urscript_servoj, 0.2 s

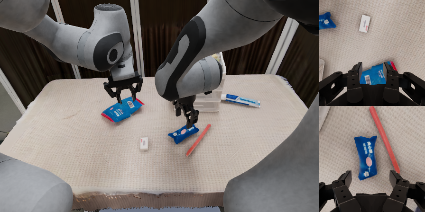R joints 12 1 9 -150 1 151 36, 405 -92 110, -1 1 -100, -87 -50 0, 68. L joints -17 -12 0 -150 5 143 95, 427 122 200, 11 2 -99, -32 95 -2, 40. Camera -153 -36 675, 75 5 -66, 4 -100 -3
servoj([0.2124, 0.0138, 0.1566, -2.6135, 0.0122, 2.6268, 0.6258]) # right
rq_move(52) # right
servoj([-0.3033, -0.2162, 0.0006, -2.6135, 0.0893, 2.4958, 1.6558]) # left
rq_move(135) # left

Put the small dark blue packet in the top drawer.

servoj([0.2137, 0.0360, 0.1570, -2.5991, -0.0121, 2.6326, 0.6201]) # right
rq_move(51) # right
servoj([-0.3323, -0.0670, 0.0067, -2.5472, 0.1017, 2.5975, 1.8818]) # left
rq_move(136) # left
